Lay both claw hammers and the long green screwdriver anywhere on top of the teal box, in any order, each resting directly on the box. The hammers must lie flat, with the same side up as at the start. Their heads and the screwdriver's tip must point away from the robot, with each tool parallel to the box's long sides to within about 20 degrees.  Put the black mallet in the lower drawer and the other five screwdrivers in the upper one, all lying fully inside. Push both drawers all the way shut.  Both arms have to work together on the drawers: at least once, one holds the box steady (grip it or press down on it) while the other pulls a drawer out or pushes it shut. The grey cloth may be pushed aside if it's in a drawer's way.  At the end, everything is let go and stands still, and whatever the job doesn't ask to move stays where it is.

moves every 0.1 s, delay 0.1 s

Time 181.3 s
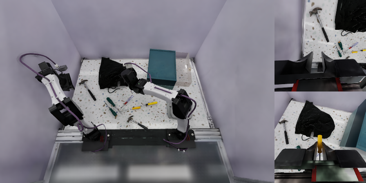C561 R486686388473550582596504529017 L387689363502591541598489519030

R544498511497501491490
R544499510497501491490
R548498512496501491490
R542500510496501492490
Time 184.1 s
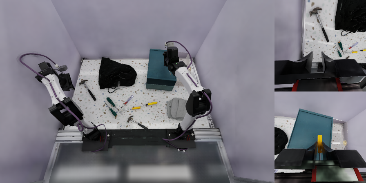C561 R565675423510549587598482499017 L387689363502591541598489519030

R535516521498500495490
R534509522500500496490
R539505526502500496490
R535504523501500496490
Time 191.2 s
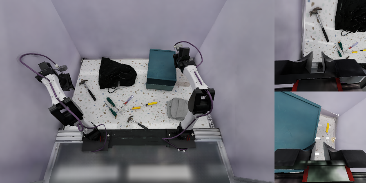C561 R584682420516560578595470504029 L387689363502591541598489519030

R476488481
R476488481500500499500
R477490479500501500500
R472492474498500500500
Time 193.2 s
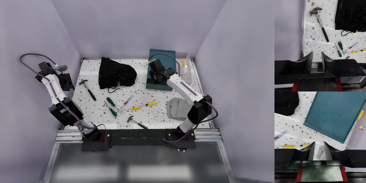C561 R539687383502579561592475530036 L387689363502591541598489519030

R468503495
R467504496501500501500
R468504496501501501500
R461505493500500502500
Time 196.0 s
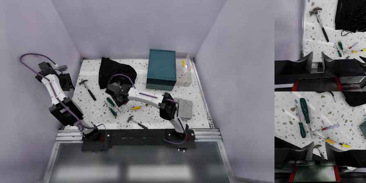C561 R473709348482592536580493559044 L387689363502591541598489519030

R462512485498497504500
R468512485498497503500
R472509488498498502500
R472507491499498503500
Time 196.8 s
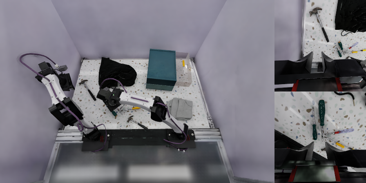C561 R460713340477593530576498564044 L387689363502591541598489519030

R482506495500499502500
R482506496
R481506495
R485507495
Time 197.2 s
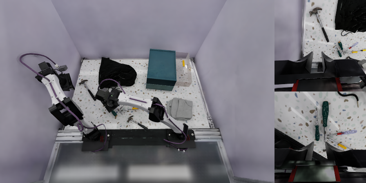C561 R457714339476593529576499565044 L387689363502591541598489519030

R488506496
R491505497
R491504499
R490504499
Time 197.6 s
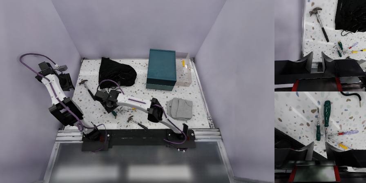C561 R456715338477593528576499566044 L387689363502591541598489519030

R490503499
R491503499
R494503500
R496501502
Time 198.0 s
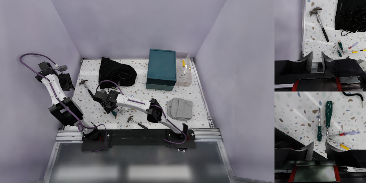C561 R454716337476593528575499566044 L387689363502591541598489519030

R497499504
R498499505
R498499504
R499499504
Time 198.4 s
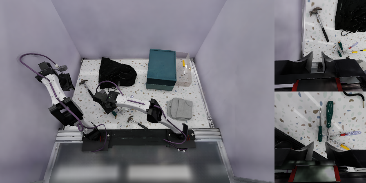C561 R453716337475592529576500566044 L387689363502591541598489519030

R500499503
hold
hold
hold
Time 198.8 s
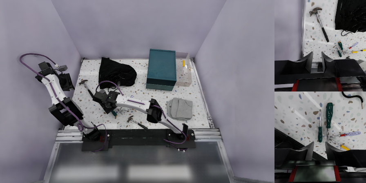C561 R453716338475592530576499565044 L387689363502591541598489519030

R502514499499500500505
R503526497499499500505
R506534495
R504522495
R495502499502500507500
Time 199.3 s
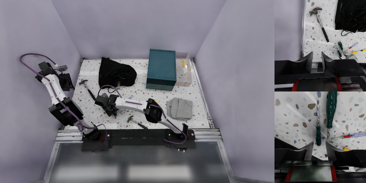C561 R457732337483595527575495565049 L387689363502591541598489519030

R489489501502500510500
R490486501502500509500
R493487500502500507500
R496489499501500506500
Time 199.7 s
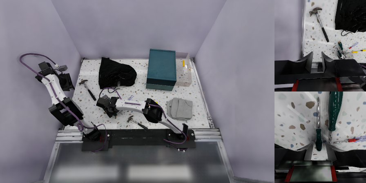C561 R455734337479593529576497565049 L387689363502591541598489519030

R499490498501500504500
R499493498500500504500
R499496498500500503500
R501496498
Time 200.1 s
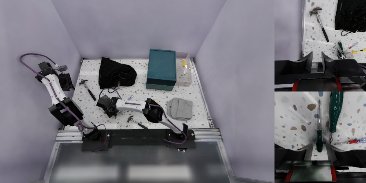C561 R454734338476593530576499565049 L387689363502591541598489519030

R502496497
R503496497
R503496497
R503496497
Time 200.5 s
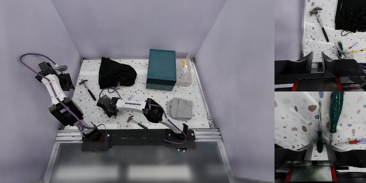C561 R454734338475592530576499565049 L387689363502591541598489519030

R503496497
R503496497
R503496497
R503496497
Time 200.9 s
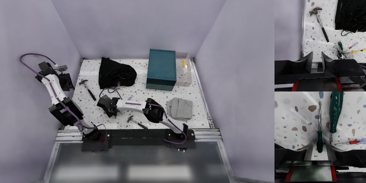C561 R454734338474592530576500565049 L387689363502591541598489519030

R503497497
R502497497
R502497497
R501497498
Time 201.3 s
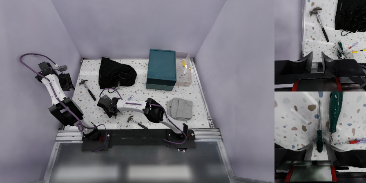C561 R454734338475592530576500565049 L387689363502591541598489519030

R501497498
R500497498
R499497499
R498497499
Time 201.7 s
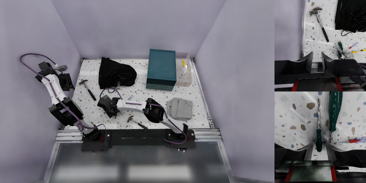C561 R455734337476593529576499565049 L387689363502591541598489519030

R497497500
R497497500
R497498500
R497498500
R498498500
R498498501
R498498501
R498498501
R498499501
R498499501
R498498501
R498499501
R498499501501500501460
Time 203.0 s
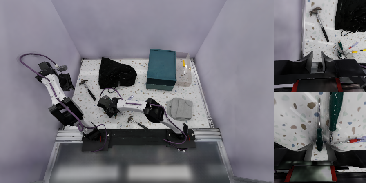C561 R455734337476593529576499565049 L387689363502591541598489519030

R498499501501500501460
R498499501500500501462
R498499501500500501476
R498499501500500501476
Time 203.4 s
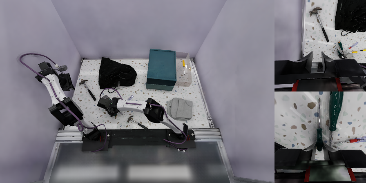C561 R455734337476593529576500565026 L387689363502591541598489519030

R498499501500500501476
R499492501
R499486500
R500472500
R503460498
R507450497
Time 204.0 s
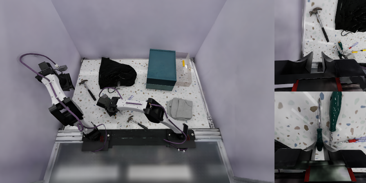C561 R453730337473592530576501565026 L387689363502591541598489519030

R511447495499500497490
R513465494499500495490
R515486494498500493490
R517505493498500491490
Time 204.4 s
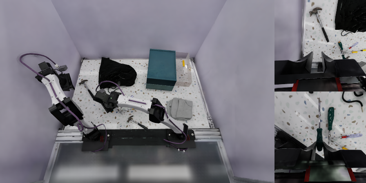C561 R451712338468589531576504565026 L387689363502591541598489519030

R516513494498500491490
R512512496498500493490
R509511497499500495490
R508511498499500495490
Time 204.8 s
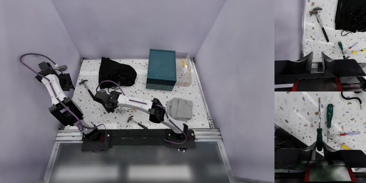C561 R453712337471591530575502566026 L387689363502591541598489519030

R506510499499500496490
R505508499499500497490
R503508500
R502508500
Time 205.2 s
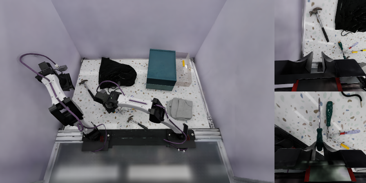C561 R455713336474592529576501566026 L387689363502591541598489519030

R501505500
R500504501
R498502501
R498501501
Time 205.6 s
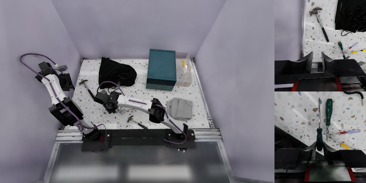C561 R456714336475592529576500566026 L387689363502591541598489519030

R498501501
R498501501
R498501501
R498501501
R498501501
R498501501
R498501501
R498501501
hold
R498499501
R498498501
R498498501
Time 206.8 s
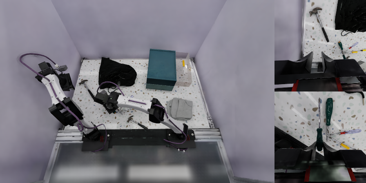C561 R455715336475593529576500566026 L387689363502591541598489519030

R498498501
R499498500
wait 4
R513494507500502500490
R525488514500504499490
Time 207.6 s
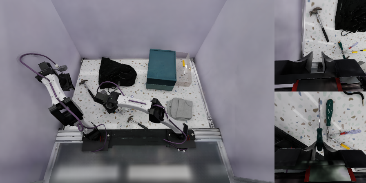C561 R455715336474592529576500566026 L387689363502591541598489519030

R536482519499506499490
R532473518500506501490
R532463522501506504490
R533462520501506504490
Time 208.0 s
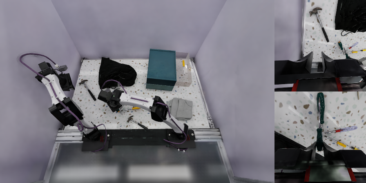C561 R463715340479594529579498562026 L387689363502591541598489519030

R539466518500506502490
R533474515500505501490
R536475516500505500490
R539476515499504499490
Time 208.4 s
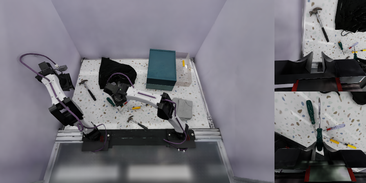C561 R471708347479593531583500556026 L387689363502591541598489519030

R545475516499505499490
R539477513499504499490
R541475513499504499490
R542476511499503498490
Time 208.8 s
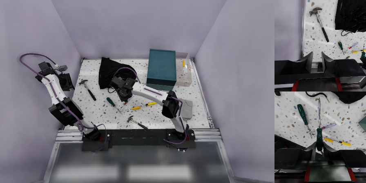C561 R480702354480592532587501550026 L387689363502591541598489519030

R547477511498503497490
R542480509498503497490
R543478510498503497490
R543479509498503497490
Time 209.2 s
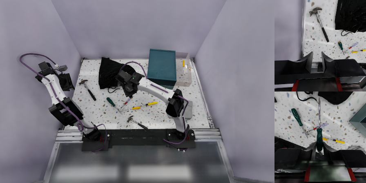C561 R489697360481592533589502545026 L387689363502591541598489519030

R548477510498504497490
R541479508499503498490
R542477508499503498490
R542478507498503498490
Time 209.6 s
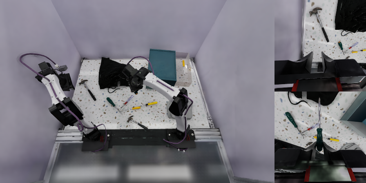C561 R500692366484593534592501539026 L387689363502591541598489519030

R547478509498504498490
R540480508498503498490
R540477509500503499490
R539475509500503500490
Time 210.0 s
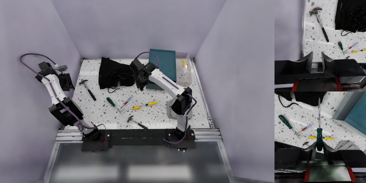C561 R510690371488594533594500533026 L387689363502591541598489519030

R544475511500504500490
R538476509500503500490
R540478509501503500490
R539479508500502500490
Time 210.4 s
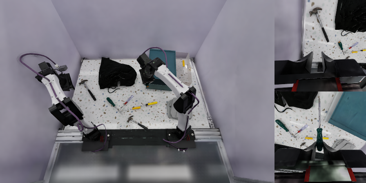C561 R521686378491594534596500526026 L387689363502591541598489519030

R544480510500503500490
R537481508
R538484509501503499490
R537486508500503499490
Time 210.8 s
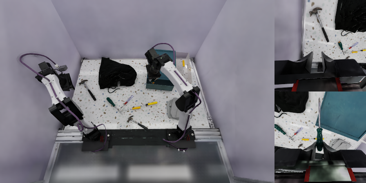C561 R532684384493593535598500521026 L387689363502591541598489519030

R542487511500503500490
R536488508500503500490
R537492510500503500490
R535495510500502499490
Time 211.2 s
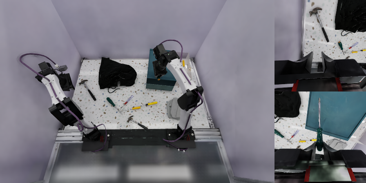C561 R542682389494593536599500515026 L387689363502591541598489519030

R539496513501503500490
R532497511
R534499514501503500490
R532500517502502500490
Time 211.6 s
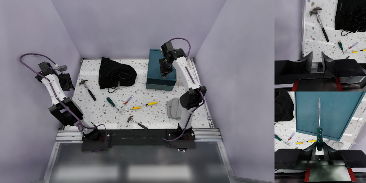C561 R554681394497593537600500509026 L387689363502591541598489519030

R536501522504503500490
R530502520503502500490
R532504521503503500490
R531504522503502500490
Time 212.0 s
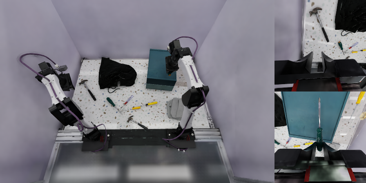C561 R563681398499592539600500504026 L387689363502591541598489519030

R536504525504503500490
R531502521504503500490
R532502521504503500490
R530502522505502500490
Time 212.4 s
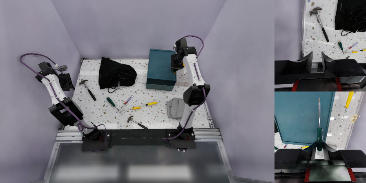C561 R575682405502591542600499497026 L387689363502591541598489519030

R535502526505503500490
R531502521504503500490
R532503522504503500490
R532504521504503500490
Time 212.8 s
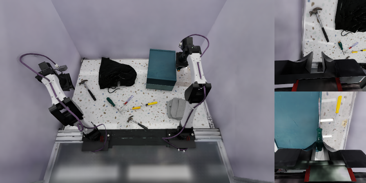C561 R585683411504589545600500491026 L387689363502591541598489519030

R535504525504503500490
R530503520503502500490
R524516517501501500490
R517528512499500500490
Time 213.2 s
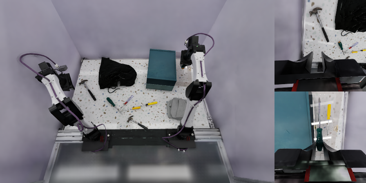C561 R595685418507588547599500486026 L387689363502591541598489519030

R512531510498500501490
R509541509496499501490
R507543507495499501490
R503543505495499501490
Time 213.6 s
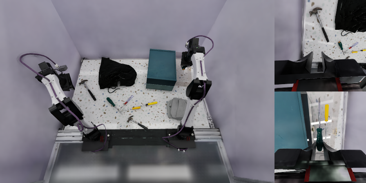C561 R597694420507589545599500485026 L387689363502591541598489519030

R501532503497498501490
R501527503497498501490
R501522503
R501522503498499501490
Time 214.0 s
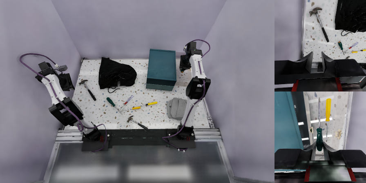C561 R597701421507590542599500485026 L387689363502591541598489519030

R501524501497499501490
R501523499496499501490
R501522499496499501490
R501520498496499501490
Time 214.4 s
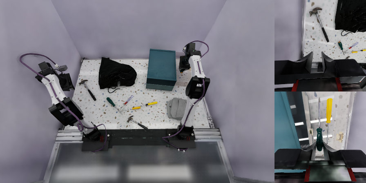C561 R597705422507591541599499485026 L387689363502591541598489519030

R501520498497499501490
R501520497497499501490
R500517496497499501490
R501513497497499501490
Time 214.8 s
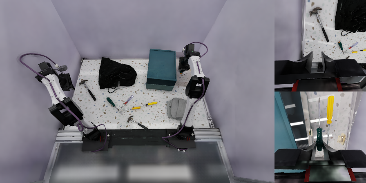C561 R597708422506591540599499485026 L387689363502591541598489519030

R501510498
R501510497
R501508497
R501506497
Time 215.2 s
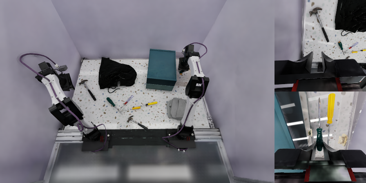C561 R597709422506592539599499485026 L387689363502591541598489519030

R501505497
R501505497
R501505497
R500505498
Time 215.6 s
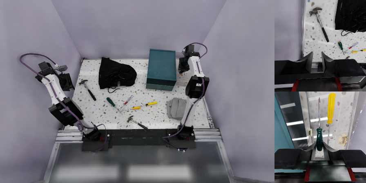C561 R598710422506592539599500486026 L387689363502591541598489519030

R500503499
hold
hold
hold
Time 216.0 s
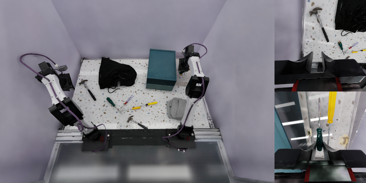C561 R598711422505592538599500486026 L387689363502591541598489519030

hold
R500499500500500500514
R500499500500500500512
R500499500500500500511
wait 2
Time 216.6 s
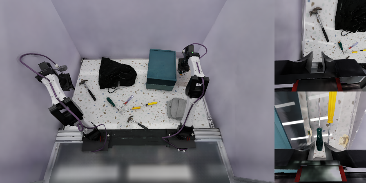C561 R598711422505592538599500486037 L387689363502591541598489519030

hold
R499480497502500500500
R499460494504500499500
R499441491505500499500
R498425490507500499500
R487422483506501499500
R476427474503503500500
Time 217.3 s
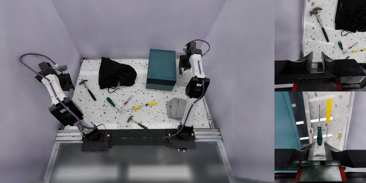C561 R598699422506591542599500486037 L387689363502591541598489519030

R463449466499504501500
R454464464498506502500
R448476464498507502500
R464482472499507501500
